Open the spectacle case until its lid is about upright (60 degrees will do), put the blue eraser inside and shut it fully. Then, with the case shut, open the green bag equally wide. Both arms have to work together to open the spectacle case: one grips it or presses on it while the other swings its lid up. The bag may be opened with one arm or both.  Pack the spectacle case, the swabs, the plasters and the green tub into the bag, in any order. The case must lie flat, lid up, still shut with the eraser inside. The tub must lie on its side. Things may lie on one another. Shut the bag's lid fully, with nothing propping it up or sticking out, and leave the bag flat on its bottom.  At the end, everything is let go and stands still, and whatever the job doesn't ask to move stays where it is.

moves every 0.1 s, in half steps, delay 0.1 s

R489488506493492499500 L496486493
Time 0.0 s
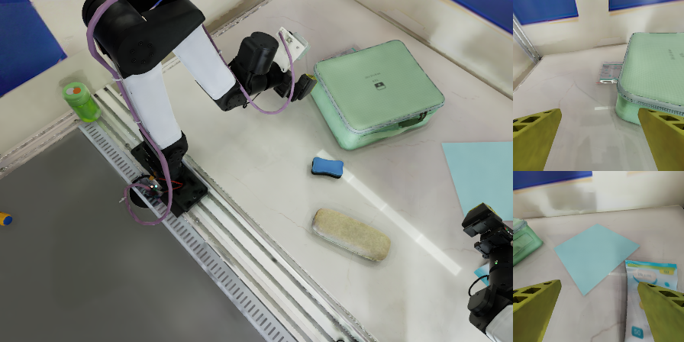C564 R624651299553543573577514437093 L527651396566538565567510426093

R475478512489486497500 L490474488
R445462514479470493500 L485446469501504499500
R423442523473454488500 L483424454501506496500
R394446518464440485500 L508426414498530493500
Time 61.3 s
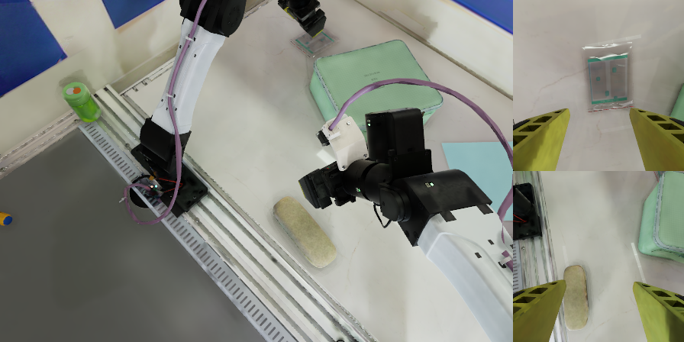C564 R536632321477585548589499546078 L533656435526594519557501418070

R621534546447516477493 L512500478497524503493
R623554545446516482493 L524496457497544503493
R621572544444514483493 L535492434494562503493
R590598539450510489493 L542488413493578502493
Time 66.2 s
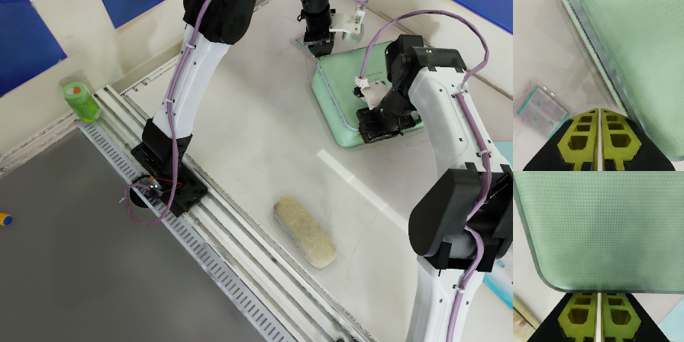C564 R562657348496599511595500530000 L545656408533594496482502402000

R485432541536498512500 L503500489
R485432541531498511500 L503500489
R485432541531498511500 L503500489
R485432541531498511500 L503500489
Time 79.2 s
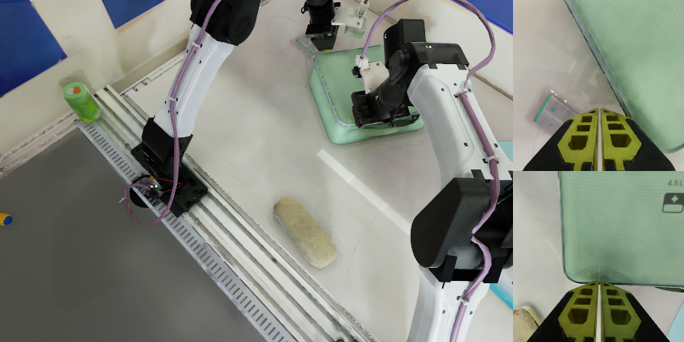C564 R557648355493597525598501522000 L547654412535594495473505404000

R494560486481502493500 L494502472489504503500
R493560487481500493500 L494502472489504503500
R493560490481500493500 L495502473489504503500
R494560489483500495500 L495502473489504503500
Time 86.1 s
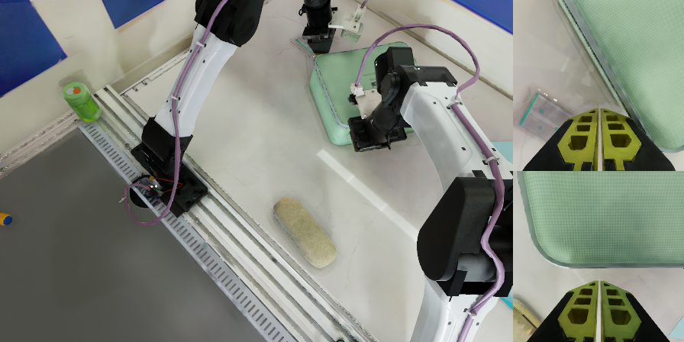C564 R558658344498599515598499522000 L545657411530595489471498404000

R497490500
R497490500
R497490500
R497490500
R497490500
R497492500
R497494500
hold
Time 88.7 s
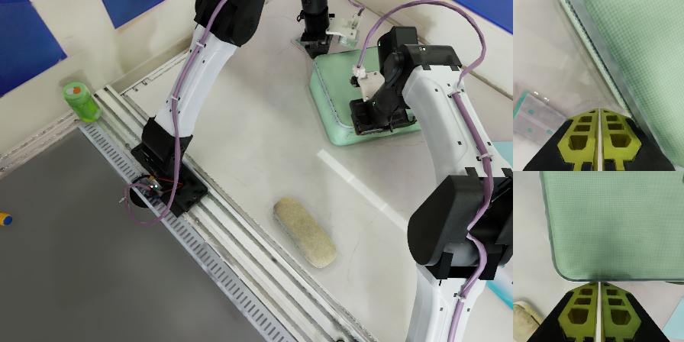C564 R557654350497599516598499521000 L544659410528595490472499404000

R493522510 L514476491501500493500
R495514514 L510492490
R495510514 L507504490
R495508514 L504508490494502497500
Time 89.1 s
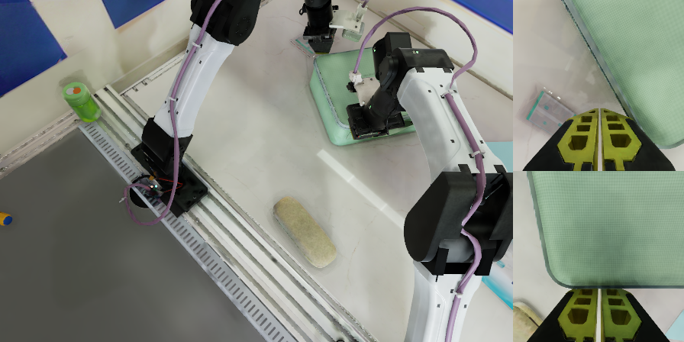C564 R557656350497599514598500521000 L545656411531595493473502404000

R496506513 L504506490494502497500
R498506514 L504506490
R498504514 L504506490
R496504513 L503506491
R496504513 L503506491
R496504513 L503506491
R496504513 L504506493
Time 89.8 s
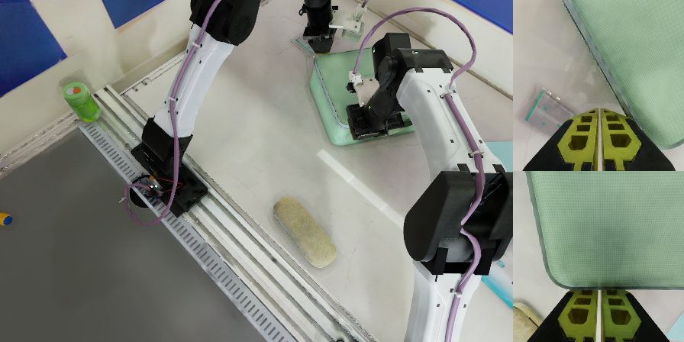C564 R557656350497599514598500521000 L545656410532595493473502404000

R496504513 L504506493
R496504513 L503506491
R496504513 L503504491
R496504513 L504504493
R496504513 L503504494
R496504513 L504504493
R498504514 L503504491
R496486518 L501504493
R495468526 L503504494
R494454527508500500500 L504504493
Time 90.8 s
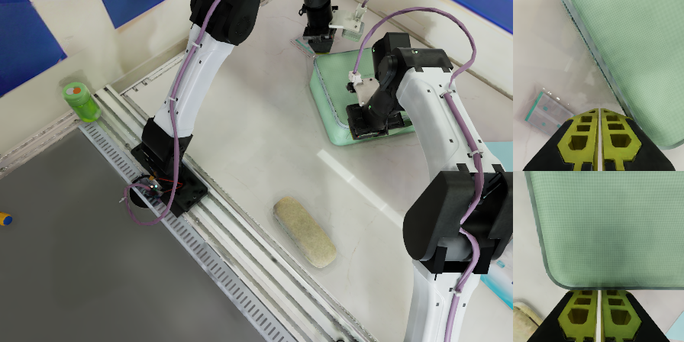C564 R557656350497599511598501521000 L545656410532594493473502404000

R494442530513500501500 L501506493
R494430533523500502500 L498506487
R494418533530500503500 L494508483493502504500
R492410537537498505500 L492508482492502506500
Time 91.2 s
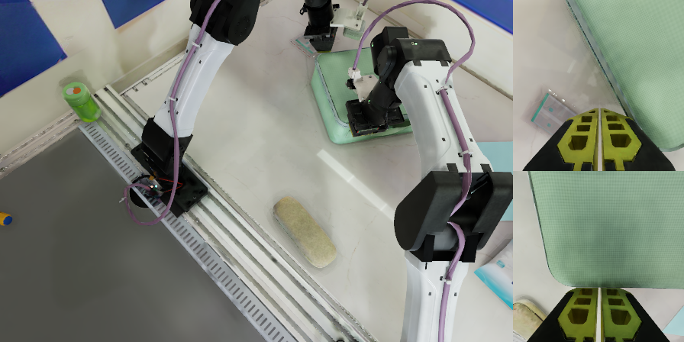C564 R557655350497600509598501520000 L546655412534594495473504404000

R493396543544498506500 L492508482492502506500
R491378550551498507500 L492508482492502506500
R490364554555498509500 L492508482492502506500
R489356561560498510500 L493506485492502506500
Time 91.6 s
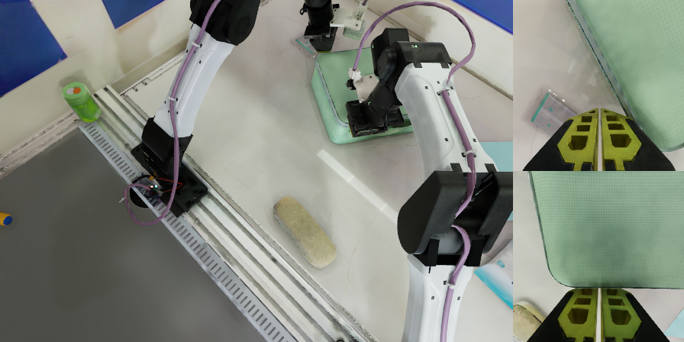C564 R557654351497599513598501520000 L546655412534594495473504404000

R487354565564498511500 L491508486492502506500
R486356572567498511500 L491506486492502506500
R486356578571498512500 L491506489492502506500
R487356584571498512500 L491506489492502506500
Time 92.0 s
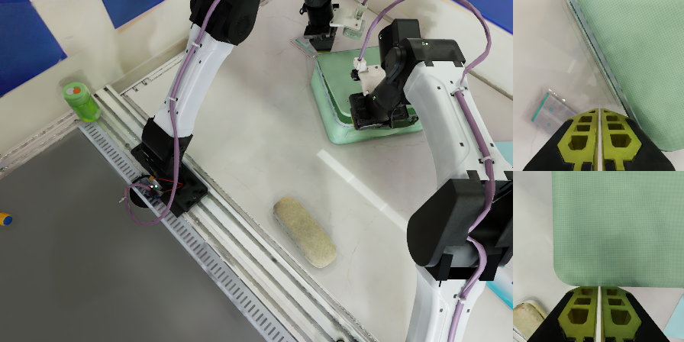C564 R556647352494597523598501520000 L546655412534594495473504404000

R487352589574498512500 L493506490492502506500
R487348598580498512500 L493506490492502506500
R487344604582498512500 L493508490492504506500
R489342608587496511500 L494510486490504507500
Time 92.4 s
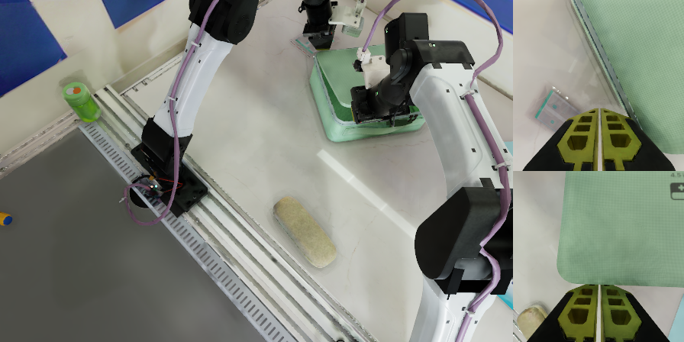C564 R554642356491594534598503519000 L546655414535594496475506403000

R489338611588496512500 L494512483490506507500
R493352601579496509500 L495514476487506507500
R497362588569496505500 L498514468487508507500
R499376576561496503500 L500510462485508507500
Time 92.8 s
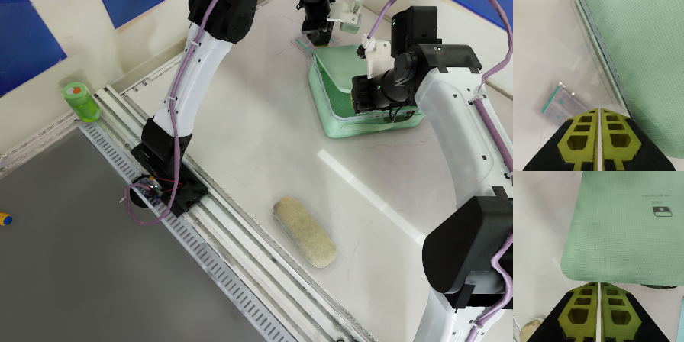C564 R553635361487586549598504519000 L545655417535594500476508403000

R502394565551498502500 L500510459483510506500
R501408557547498500500 L500510459483510506500
R505426532533498501500 L501512465487508507500
R507448507517500500500 L494516483492504509500
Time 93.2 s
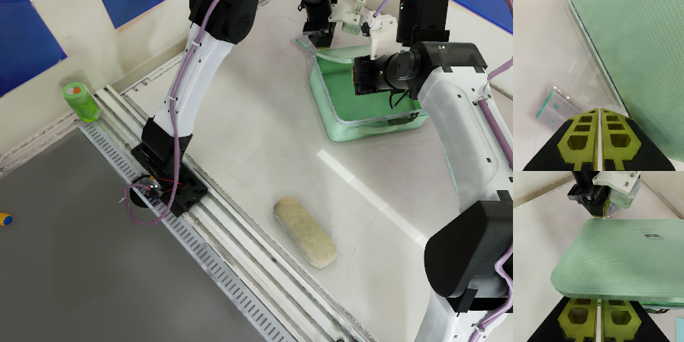C564 R552626372486574565598501520000 L547653412535593492473502404000

R507464487 L486522503497500509500
R509476479 L482522516500498508500
R508484480 L482522519503498508500
R508496483 L482522519504496507500
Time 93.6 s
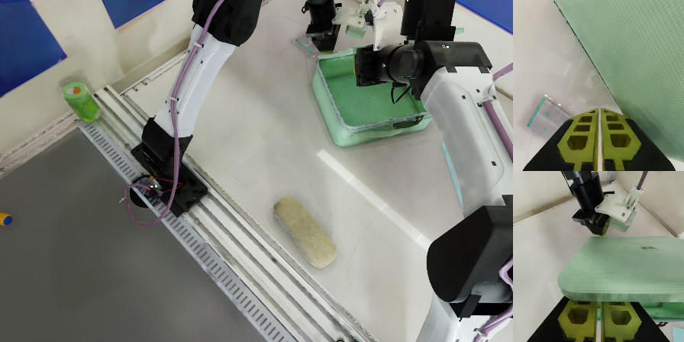C564 R552620372485570570598500521000 L547653409535593489471500404000

R508510486491500497500 L482520519504496507500
R507518487491500497500 L482520519504496507500
R503518489491500497500 L485520516504496507500
R503514491493500499500 L488518513504498507500
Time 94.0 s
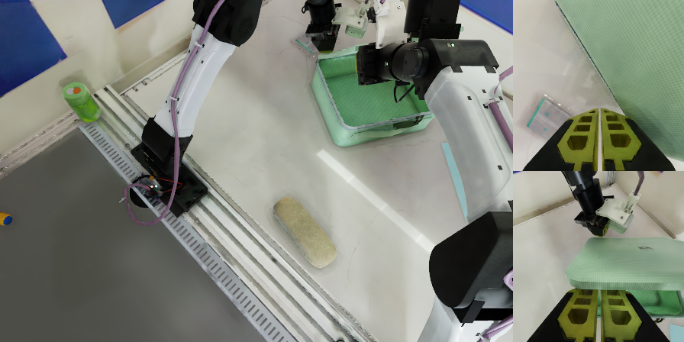C564 R552620371485571569598500521000 L547654410534593489471499404000

R503510494 L490514510504498507500
R503508497 L492508509504498504500
R501504501 L494502506
R502502504 L503486508506500497500
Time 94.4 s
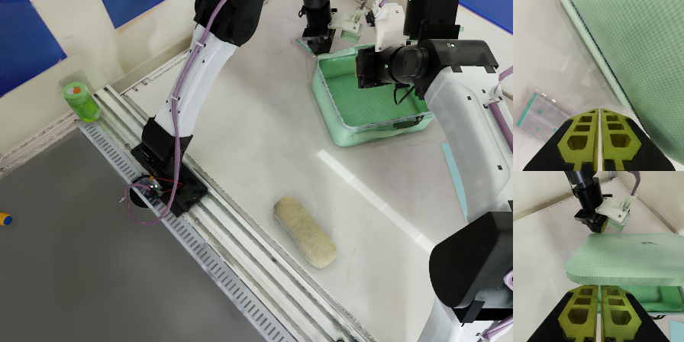C564 R552621370485573567598500521000 L544660410529595488472496404000

R503502503 L510470512507500493500
R502500504 L512470511507500493500
R502500504 L512470511507500493500
R502500504 L512470511507500493500
R502500504 L510472510507500493500
R502500504 L509476508506500494500
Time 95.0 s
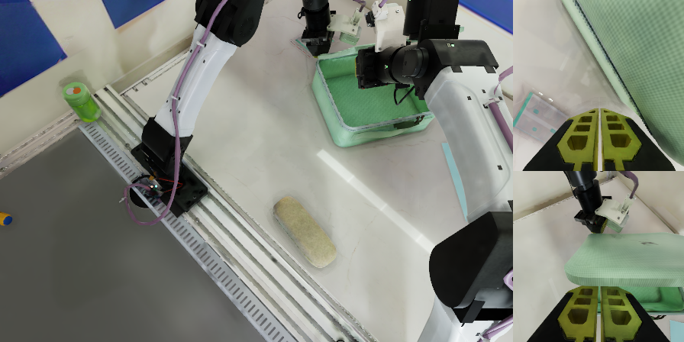C564 R552621370485573567598500521000 L544659411530595489472497404000

R502500504 L506480506504500496500
R502500504 L506480506504500496500
L503484503
R503502503 L503488500
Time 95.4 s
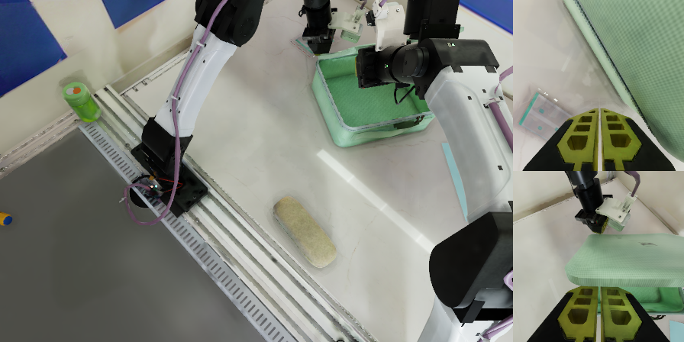C564 R552621370485572567598500521000 L545658411531595490472499404000

R501506501 L503490500
R501506501 L500496500
R501508501
R501508501
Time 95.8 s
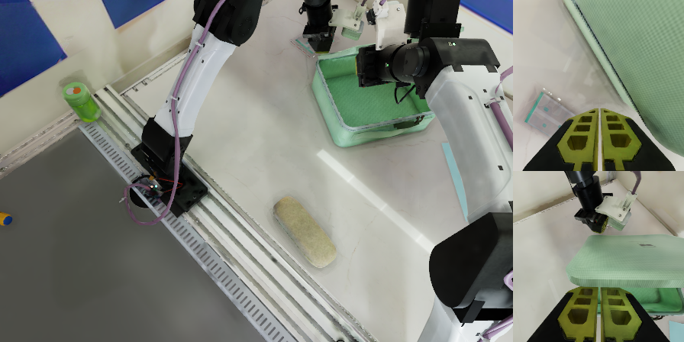C564 R552620370485572567598500521000 L545656412531594491472500404000

R501506501
R501506501
R500506500
R500506500
R500506500
R500506500
R500506500
R498490514507498501500 L496498513
R495474528514498502500 L494494527
R489446558530498506500 L490490551501490499500
R482422585544498509500 L483496573501480499500
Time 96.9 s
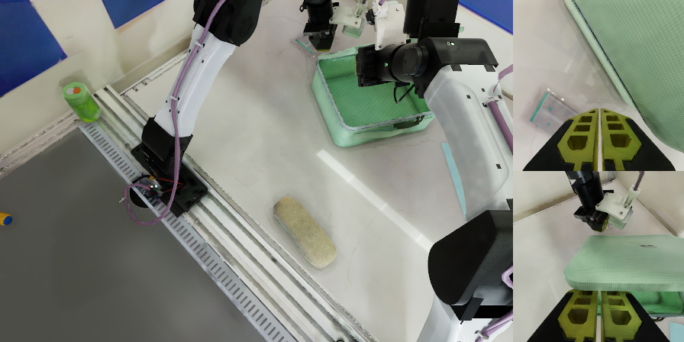C564 R552620372485571569598500521000 L547651415535594494472505404000

R472416611557502513500 L478526576499458499500
R462418630565504515500 L481554570494438497500
R455434640571506518500 L489564558493424493500
R446444644574508518500 L500550561500416486500
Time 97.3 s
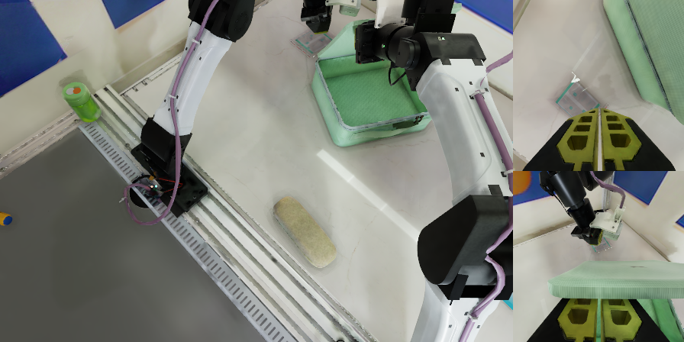C564 R551614388485553583598499519000 L543654423537593501493504400000

R444450632573508517500 L505514568508412474540
R449450620571508515500 L508482579515408467540
R460448589561508511500 L508466582517412461540
R471446566553506511500 L505466582517416459540
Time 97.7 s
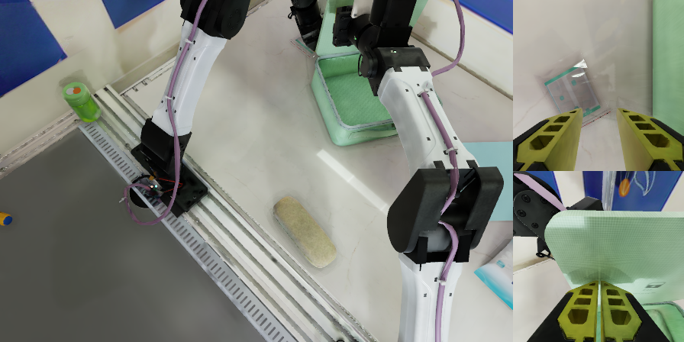C564 R544617407486528595599498515000 L542659427540590516531504405048

R477446536538504509500 L502474571513428463540
R481444517528502508500 L500478564509438467522
R484444496521502507500 L503478555509456476506
R487444482519502507500 L503478547509470481500
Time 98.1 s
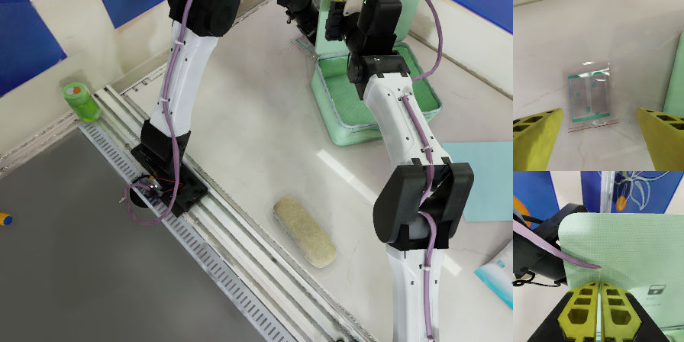C564 R544616411487519597599498514000 L542658431544585530556500417090

R486454462516500507500 L502480538510480487500
R489438445516500507500 L499484533508486491500
R474404417516496504500 L498486528508488494500
R456376398517492502500 L496488527507488496500
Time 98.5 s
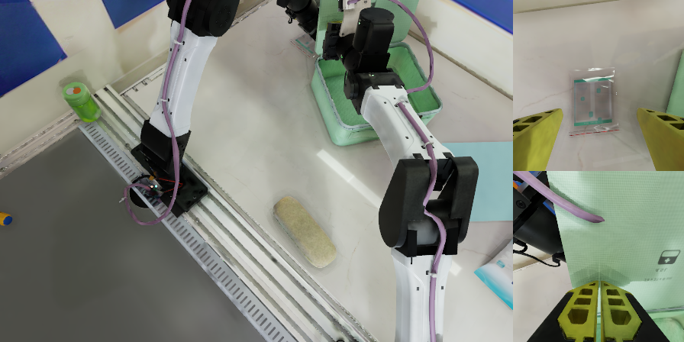C564 R544630405487529595599499514000 L543657433546582533560499420089

R439378370510486498500 L496490521507490496500
R424396353504480496500 L498492514506494497500
R424434339497478494500 L499494507
R432464336491476492500 L502498504
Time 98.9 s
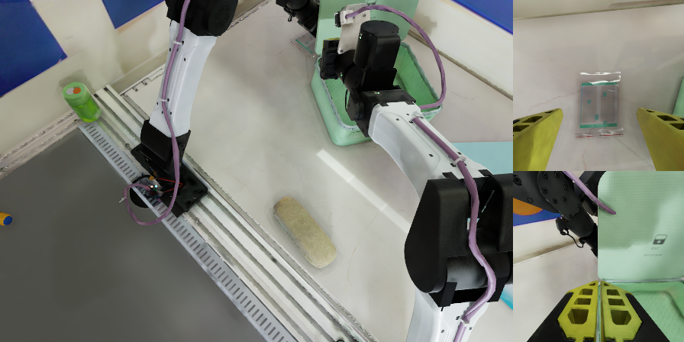C564 R536623383482535592598498520000 L542656436546581538563500422089

R443496333487476490540
R449512333484474490540
R450528331480474489540
R450536331479472491540
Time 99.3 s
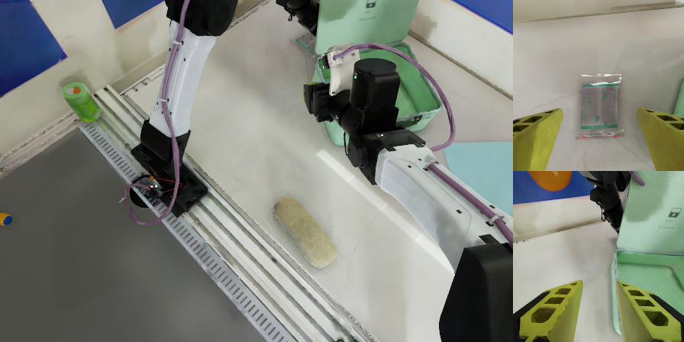C564 R531629357477548584596496529047 L542655436546580538563500422089

R452548333476470491536
R455558333473468491516
R458566333470466488500
R459572331467464488500
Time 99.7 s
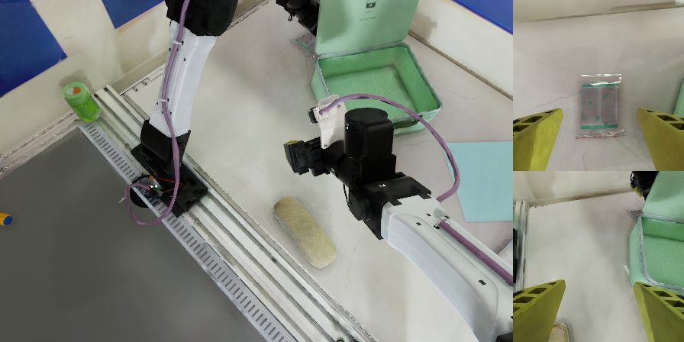C564 R526640332471563572591495541083 L542655436546580538563500422089

R468568337469466489500
R476566342470468491500
R485550367477474495500
R489538390483478498500
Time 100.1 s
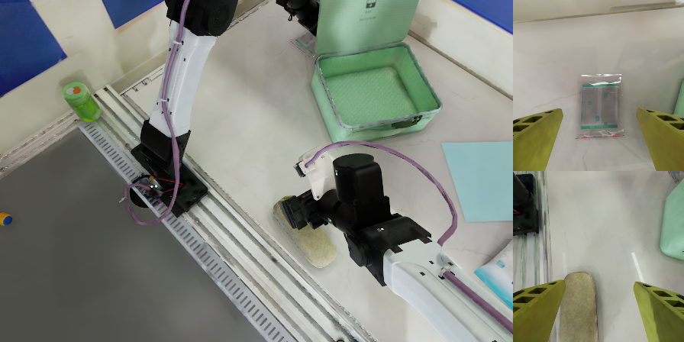C564 R523652310467576556585497553083 L542655436546580538563500422089

R488518428492484500500
R488504455496488502500
R487494473499490504500
R485492478500492506500
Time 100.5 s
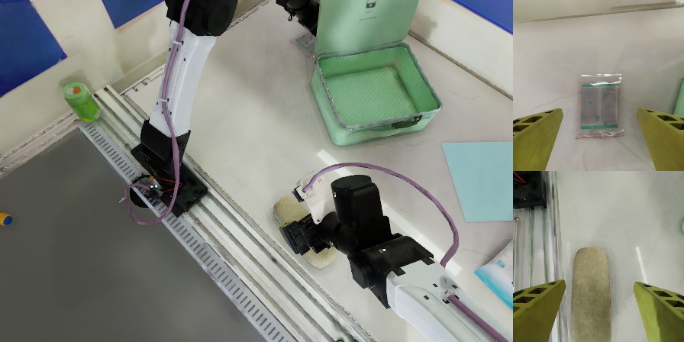C564 R523655303467579552583498556083 L542655436546580538563500422089

R487490479500492506500
R487490479502492504500
R488492480502494504500
R491498486
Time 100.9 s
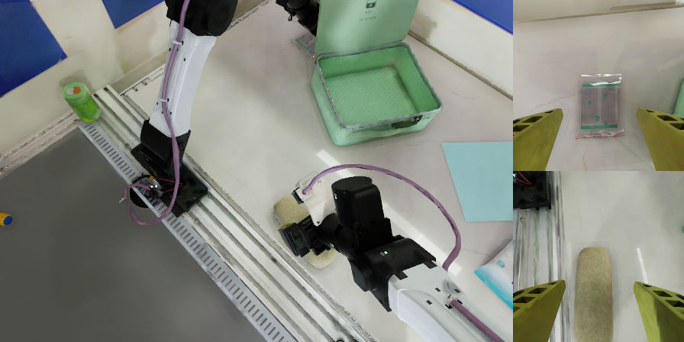C564 R522654302464578552581499558083 L542655436546580538563500422089

R497502492
R500504497
hold
hold
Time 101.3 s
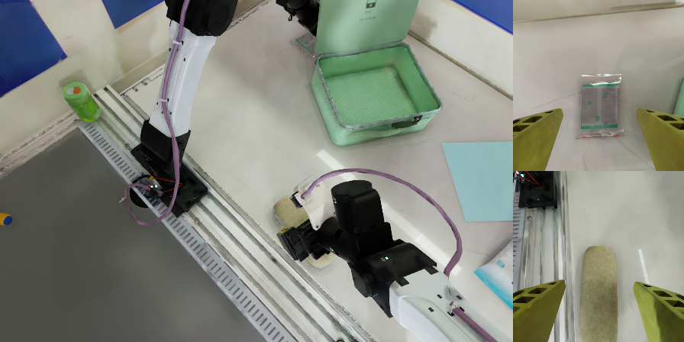C564 R522654301463578551581500559083 L542655436546580538563500423089

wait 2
R500518503 L499524499
R499538501 L500548500
R497554503 L500572500
R493562510 L499594499
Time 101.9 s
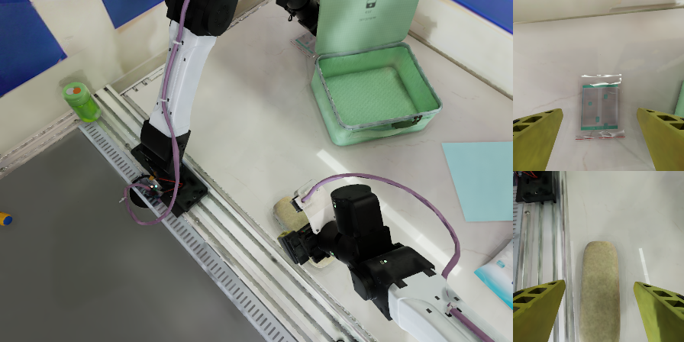C564 R522659299464579549581500559083 L542656436547579539563501422089

R492552517 L497600497
R492536523509500503500 L497594497
R492514526510500504500 L499566499
R494502524509500503500 L501542501
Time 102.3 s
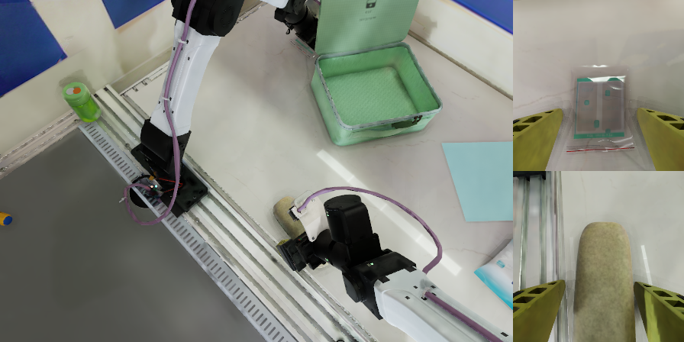C564 R522667298464580548580501560083 L542667436546580538563501422089

R495500520507500501500 L500532500
R498502514 L500534497
R496502513504500501495 L497536494
R497504511503500500495 L497536494
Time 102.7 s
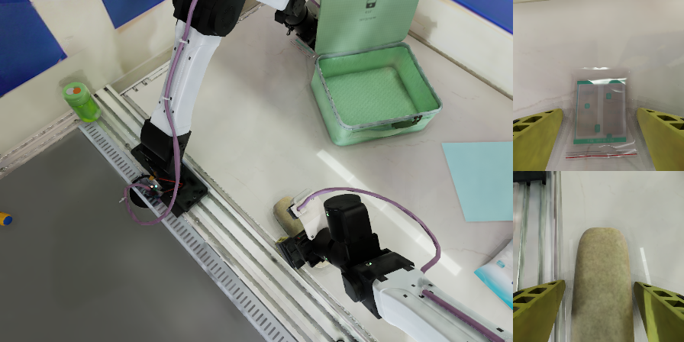C564 R521666299463579550580500560081 L543666437547579539563501422089

R499504510503500500493 L496536493494502503500
R499500507501500501493 L496526493
R500498506501500501493 L496516496
R499498504501500501493 L496516493
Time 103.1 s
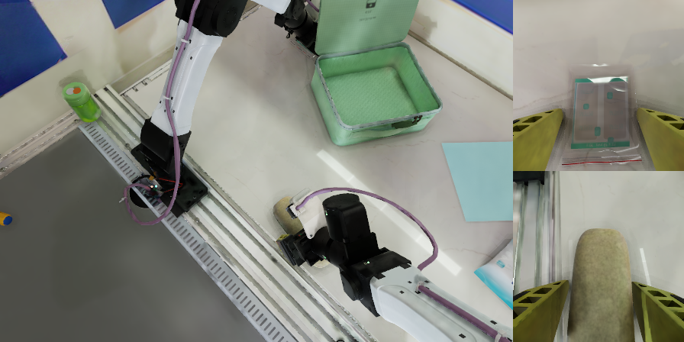C564 R521667300463578550580500560071 L543669437547579539563501422089

R500498503500500500493 L496514493
R501500501500500500493 L496514493
R501500501500500500493 L496514493
R500500500500500500493 L496514493
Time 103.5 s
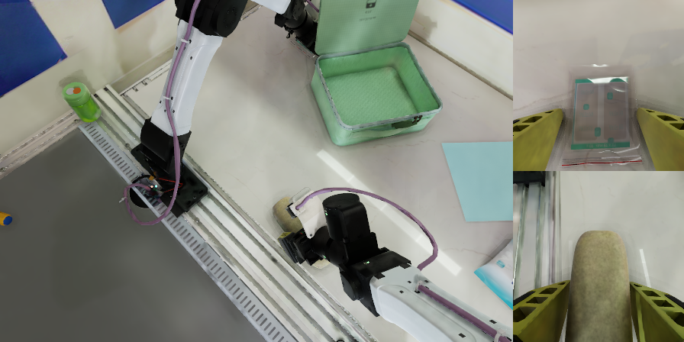C564 R521667300463578550580500560063 L543669437547579539563501422089

R499500499500500500493 L496514493
R500500500500500500495 L496514493
R500500500500502500495 L496514493
R500500500500502500506 L496514493496500502495
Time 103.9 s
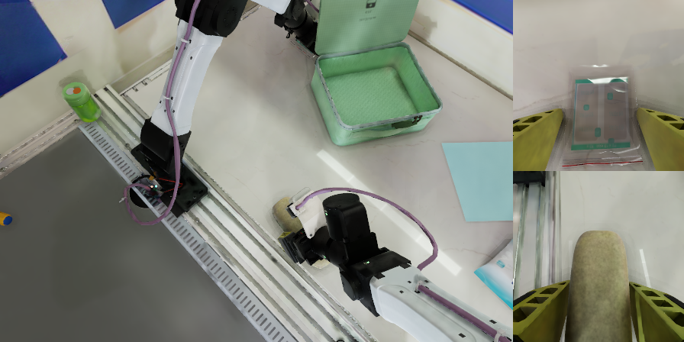C564 R521667300463578550580500560063 L543669437547579539563501422089

L496514493494500503495
L494514492494498503493
L496514490496500504493
L496514490496498504493
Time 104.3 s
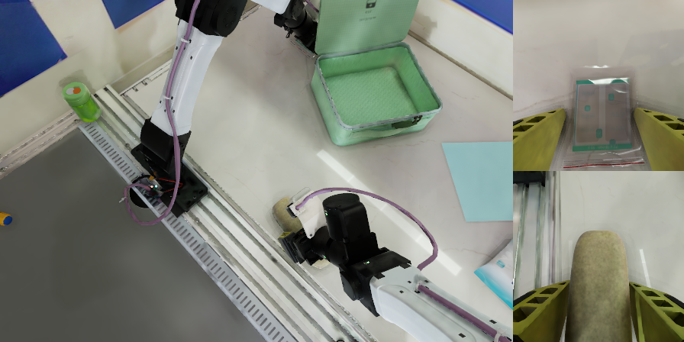C564 R521667300463578550580500560063 L543669437548579539563501422080

L496512490496498504493
L496512490496498504493
L496512490496498504493
L496510490496498504493
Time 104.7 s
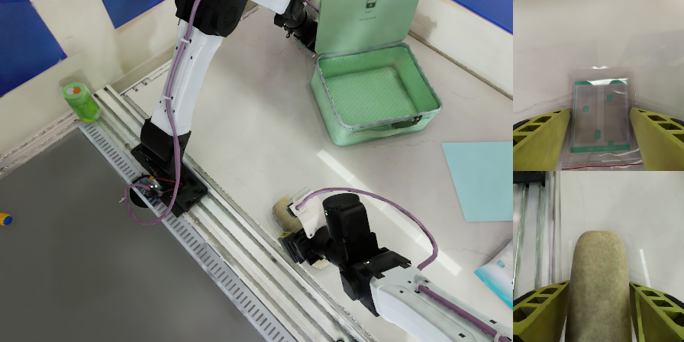C564 R521667300463578550580500560063 L543669438548578539562501422070

L494510492496498504493
L494510492496498504493
L494510492496498504495
L494510492496498504495
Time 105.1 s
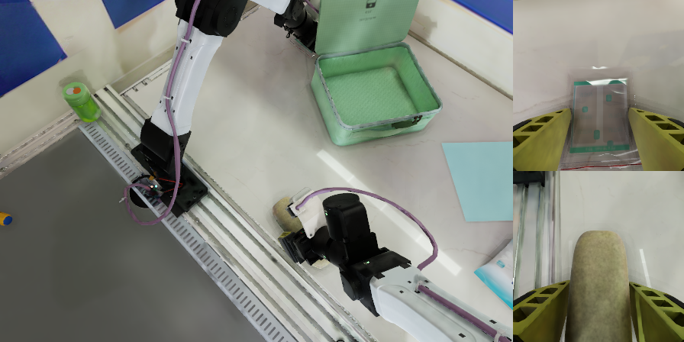C564 R521667300463578550580500560063 L543669438548578540562501422069

L494510492496498504506
L494510492496498504500
L493510493
L493510493
L493510493
L494510492
L494510492
L494510492
L493510493
L493510493
L493510493
L494510492
L494510492
L493490493
L493470493
L458452480489500509500
L427434466483502512500
L385418443478504518500
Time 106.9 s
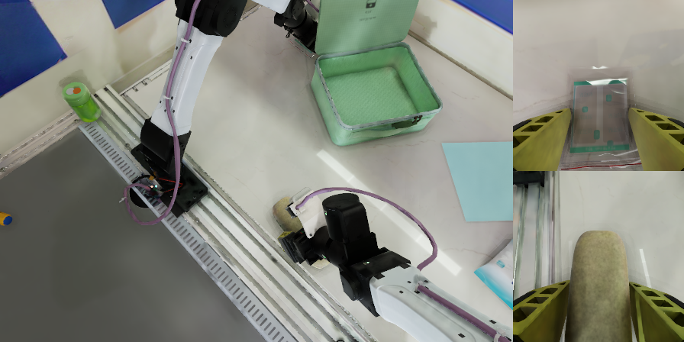C564 R521667300463578551580500559063 L540669436545581536562500422069

L355402431475504518500
L356384416478510515500
L377366408485516507500
L412352395493526502500
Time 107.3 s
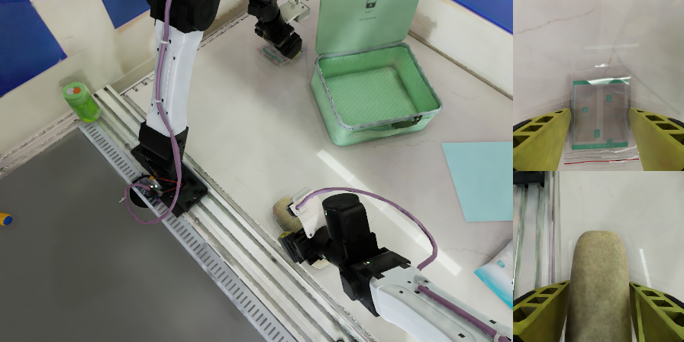C564 R521667300463578551580500559063 L514665422529594517564494424069

L435346386500532497500
L471348373503542491500
L497358361504550487500
L539370360508558480500
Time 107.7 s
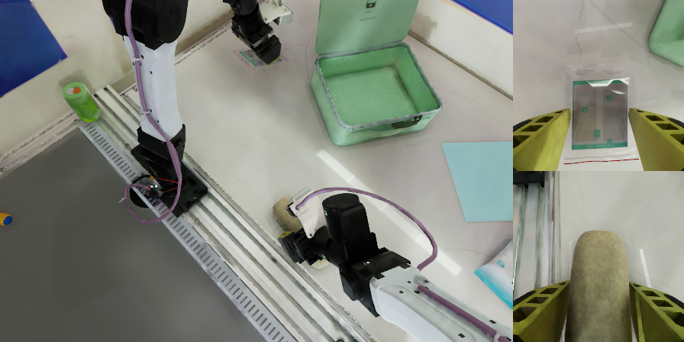C564 R521667300463578551580500559063 L503650402526597505553490416069

L574380355509566476500
L614392374513564469500
L636402398516558466500
L663416442520540461500
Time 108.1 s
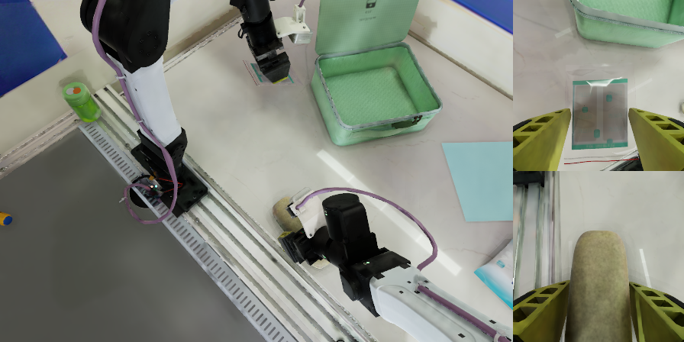C564 R521667300463578551580500559063 L515643379527596492523485404069

L685420483524526457500
L701438523526508455500
L709450544527494454500
L712450564531484450500
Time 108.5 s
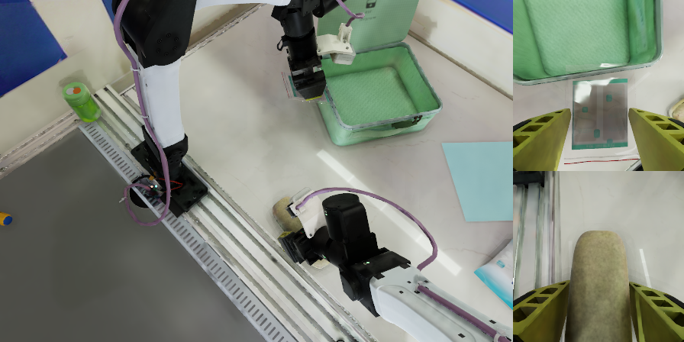C564 R521667300463578551580500559063 L537646373530595489509486401069

L716444575534478447500
L709438582535474443500
L702432584534474441500
L672424575531476444500
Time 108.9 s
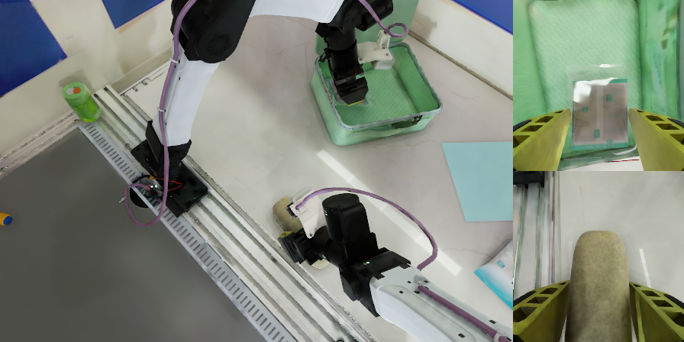C564 R521667300463578551580500559063 L563655380538592501518494402069

L652412567530480445500
L613398552526486450500
L590388542523490456500
L574386535520494458500
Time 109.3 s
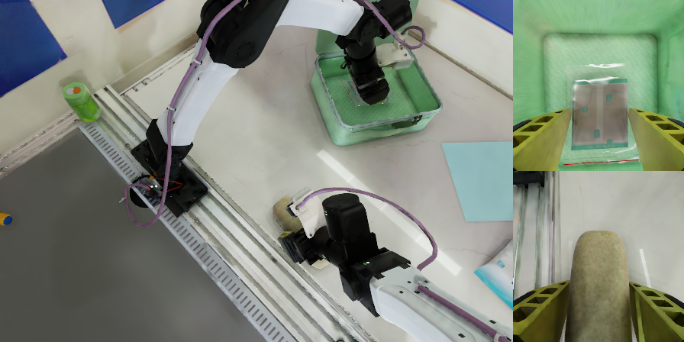C564 R521667300463578551580500559063 L571657384543590507523496403069

L570388531519496460500
L566392527519498463500
L563394527519498463500
L560402524517498464500
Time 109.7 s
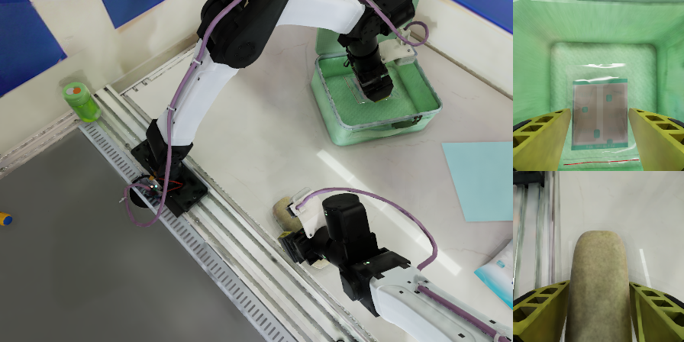C564 R521667300463578551580500559063 L574654385547588510524498403069

L544420517513500471500
L527434512509500479500
L517444508508500483500
L510456507505500489500
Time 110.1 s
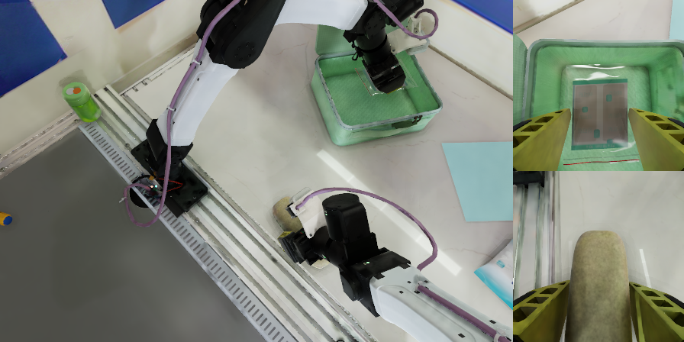C564 R521667300463578551580500559063 L579647387555583514525500403069

L504476504504500493500
hold
L496512499
L494516497
